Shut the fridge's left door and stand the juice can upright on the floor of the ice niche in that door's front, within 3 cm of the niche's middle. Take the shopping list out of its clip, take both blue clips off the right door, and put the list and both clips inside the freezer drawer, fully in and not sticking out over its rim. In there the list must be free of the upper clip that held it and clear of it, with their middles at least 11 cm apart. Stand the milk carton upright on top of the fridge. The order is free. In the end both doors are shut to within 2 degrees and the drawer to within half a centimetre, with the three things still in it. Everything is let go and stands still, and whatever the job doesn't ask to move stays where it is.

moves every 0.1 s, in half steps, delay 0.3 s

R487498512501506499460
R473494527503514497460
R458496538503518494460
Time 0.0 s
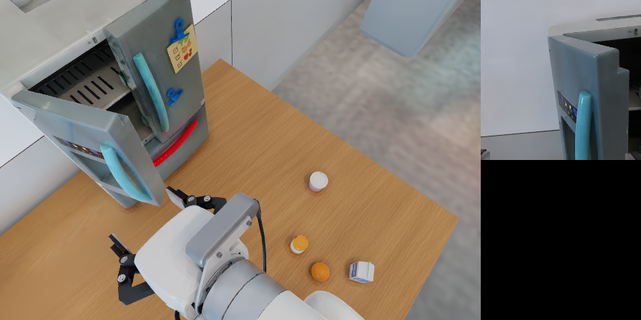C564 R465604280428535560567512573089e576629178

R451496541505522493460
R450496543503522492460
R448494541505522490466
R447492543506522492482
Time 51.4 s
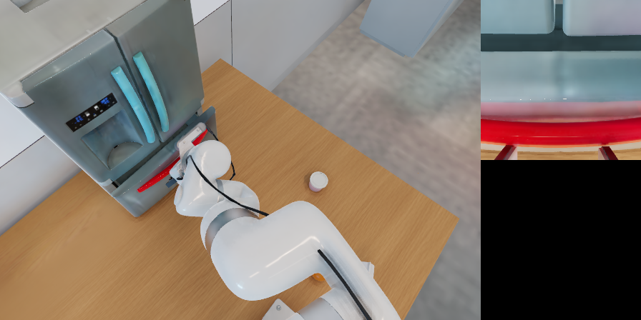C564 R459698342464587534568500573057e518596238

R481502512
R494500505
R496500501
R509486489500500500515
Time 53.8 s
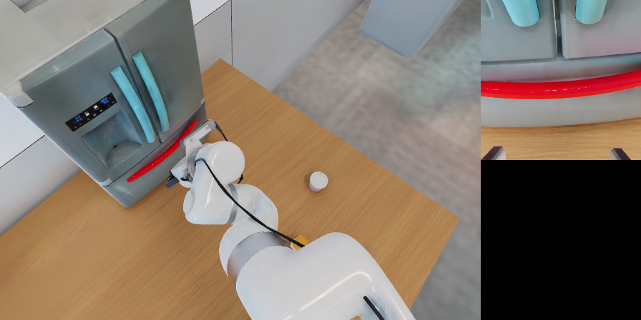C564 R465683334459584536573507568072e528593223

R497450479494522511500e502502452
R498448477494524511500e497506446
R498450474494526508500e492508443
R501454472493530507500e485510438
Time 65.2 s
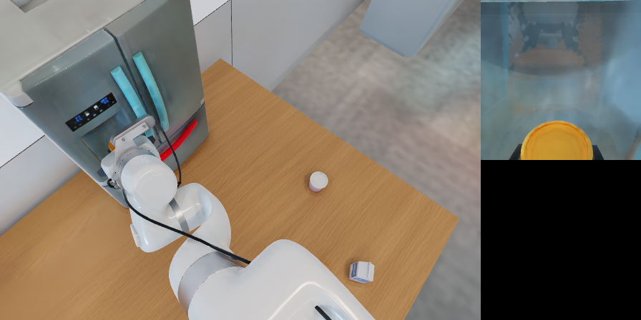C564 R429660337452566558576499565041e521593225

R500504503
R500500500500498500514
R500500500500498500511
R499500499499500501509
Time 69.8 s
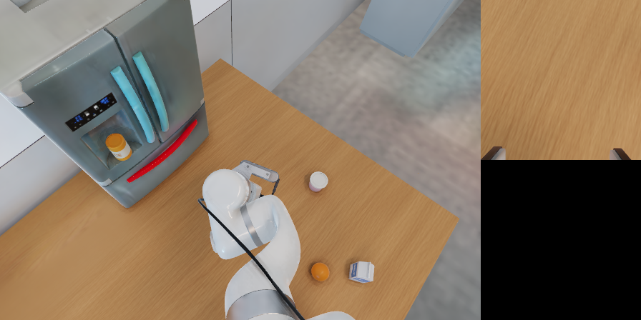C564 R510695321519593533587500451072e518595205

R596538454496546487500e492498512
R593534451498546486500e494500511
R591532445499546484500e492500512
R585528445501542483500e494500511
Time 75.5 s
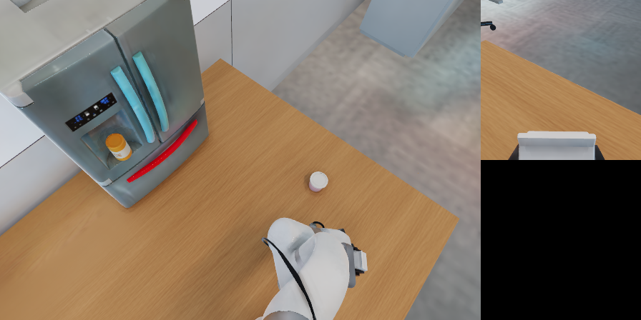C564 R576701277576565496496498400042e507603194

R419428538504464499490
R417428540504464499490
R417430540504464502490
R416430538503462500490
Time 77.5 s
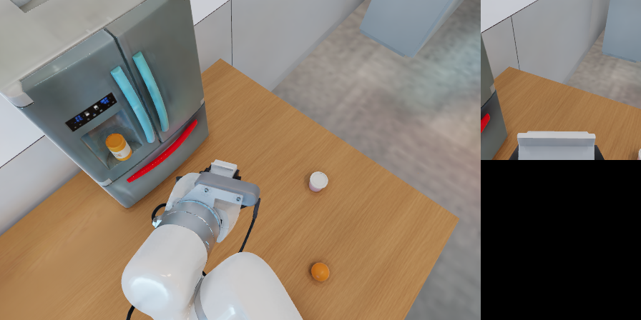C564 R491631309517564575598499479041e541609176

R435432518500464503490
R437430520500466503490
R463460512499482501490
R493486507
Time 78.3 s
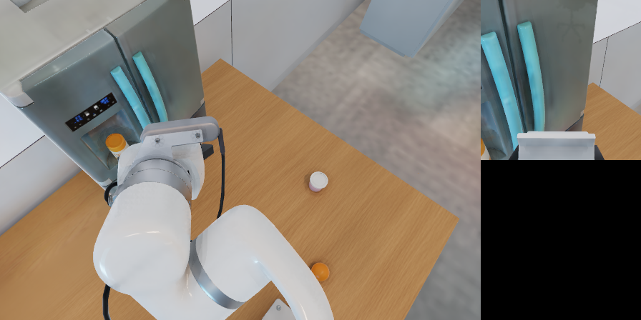C564 R472611314489565575599500515041e546602190

R435430518501464501490
R437430520501464501490
R438432521500466503490
R437432522500466503490
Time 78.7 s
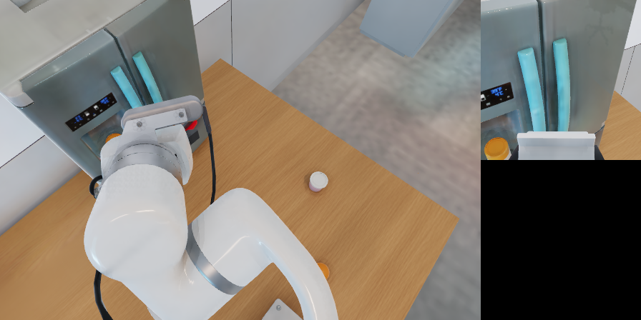C564 R462603315474565572594499535041e545599196

R435428524500468503490
R433426528500468503490
R433426542501478501490
R435428556501490501490
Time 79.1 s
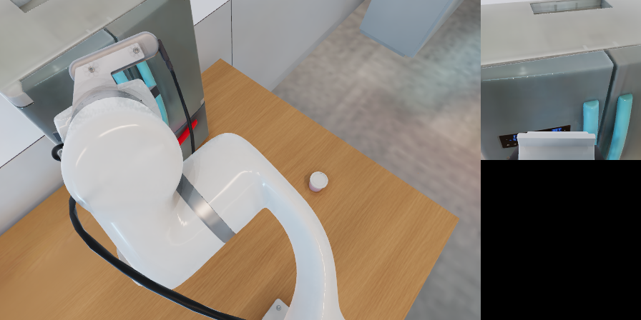C564 R448589319455565562581500559041e541595210

R436446555
R445462552
R454474544
R454488544
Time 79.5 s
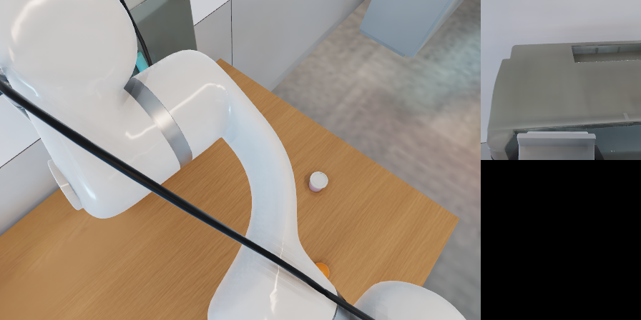C564 R434575327448564556573500568041e528593224

R449500548
R446510551
R464506532
R469516528
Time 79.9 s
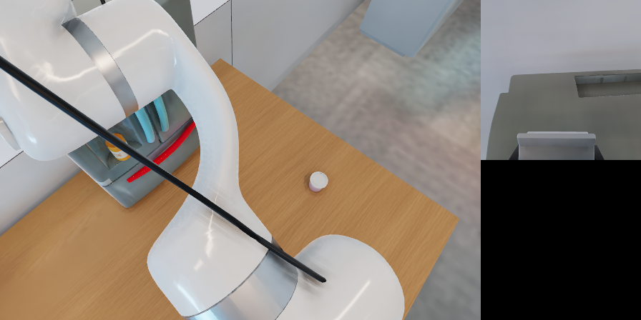C564 R424573336448564556574500568041e515596235

R463526534
R472534526
R490524509
R501504501
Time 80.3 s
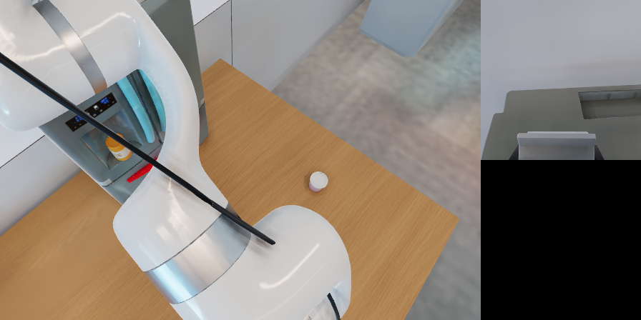C564 R416576344448564557574500568041e508599242

hold
R501500501499502499524
R501500501499502499524
R499498501503500500521
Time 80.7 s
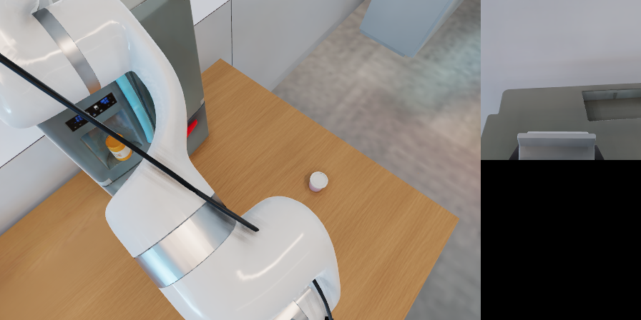C564 R415579345448564556573500568041e507600244

R500500500500500500507
R501504499
hold
hold
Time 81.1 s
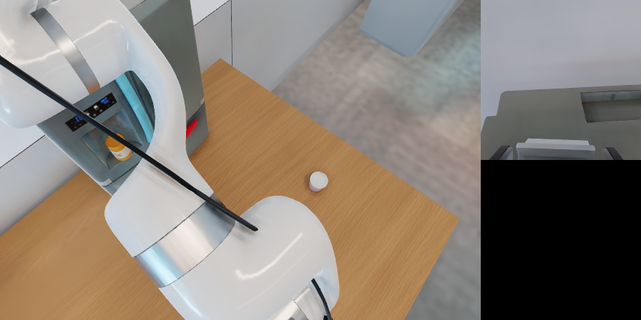C564 R415579345448564556574500567064e506600244

hold
R508494490
R515486484
R525472472
R533464462
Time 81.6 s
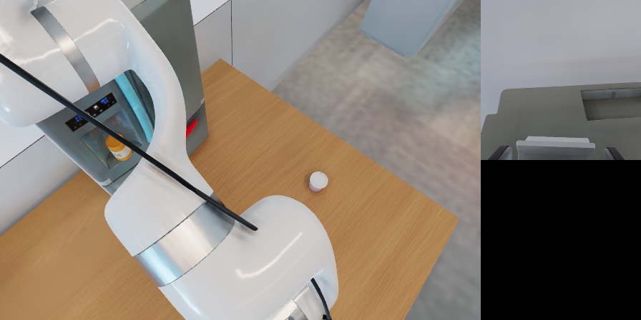C564 R415579345449565556574500567064e507600243

R537460458501500501508
R539460459501500501508
R530472468500500500506
R521476478
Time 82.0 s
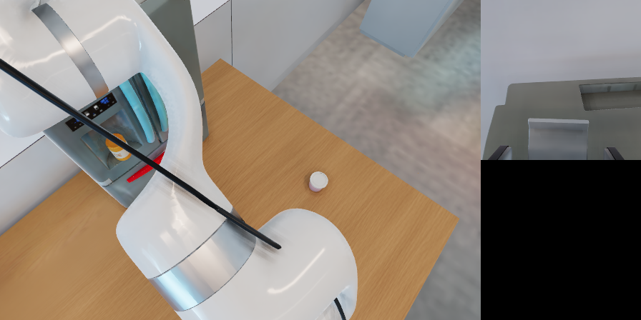C564 R421572338448564557574500567067e511598239

R509490489
R503496497
hold
hold
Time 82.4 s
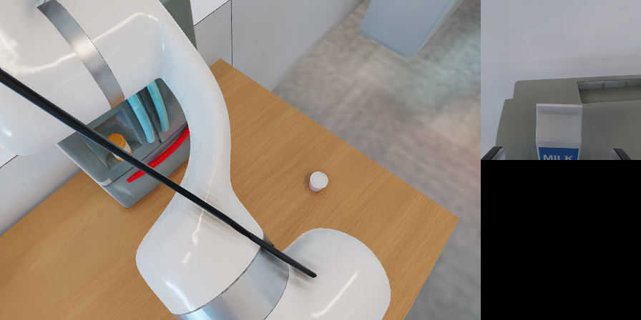C564 R426568333448564557574500567072e514596236

hold
hold
hold
hold
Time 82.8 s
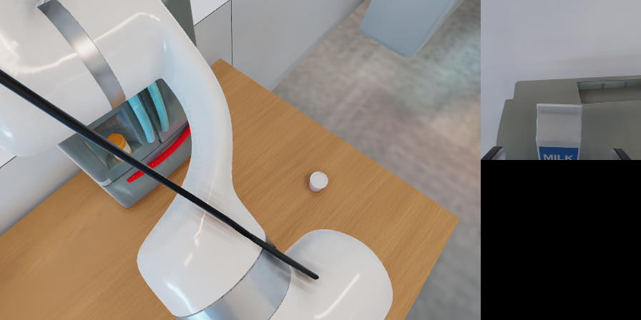C564 R426568333448564557574500567072e515596236

hold
hold
hold
hold
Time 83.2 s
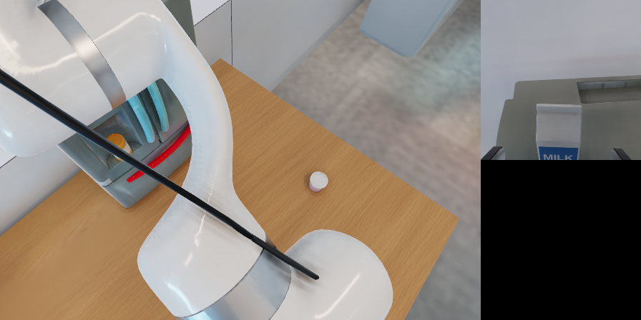C564 R426568333448564557574500567072e515596236

hold
hold
hold
hold
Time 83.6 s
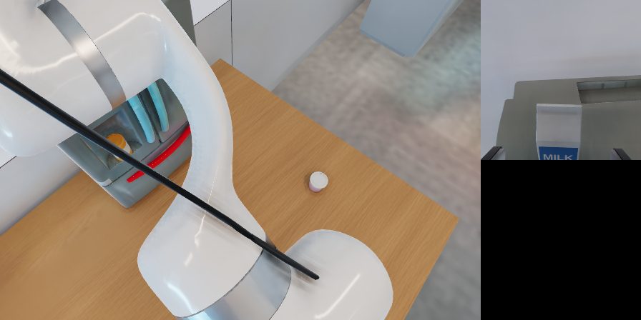C564 R426568333448564557574500567072e515596236

done
